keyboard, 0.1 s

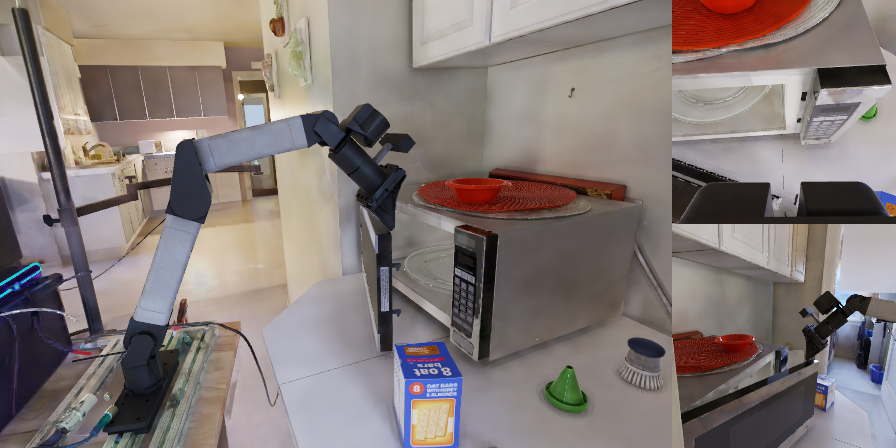R 101 209 712, 66 71 22, 31 0 -95, 0. Camera 519, -1 27 96, 100 5 0

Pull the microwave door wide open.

> a15 f1 w1 k1 j2
